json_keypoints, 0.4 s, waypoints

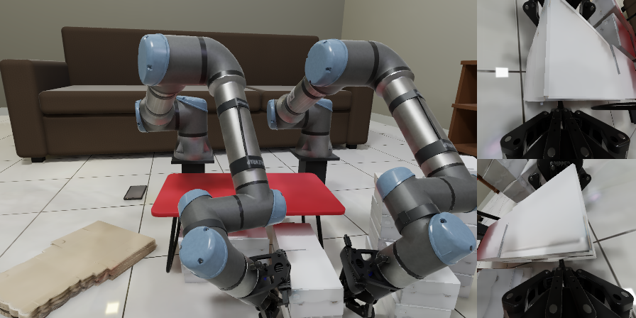R 630 -48 53, -38 56 -73, 87 -6 -50, 0. L 640 90 59, -49 -35 -80, -86 5 50, 1. Camera 1203 -216 569, -95 12 -28, 12 99 1
{"right": {"points": [676.2, -115.4, 140.5, 621.6, -47.2, 57.7, 639.0, -48.4, 47.7]}, "left": {"points": [698.2, 131.9, 154.7, 630.8, 90.8, 63.7, 648.6, 89.7, 53.4]}}

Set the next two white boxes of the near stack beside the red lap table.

{"right": {"points": [671.6, -110.9, 142.1, 616.7, -42.4, 59.6, 634.8, -43.5, 49.3]}, "left": {"points": [693.7, 131.6, 154.5, 626.6, 90.2, 63.5, 644.2, 89.2, 53.2]}}
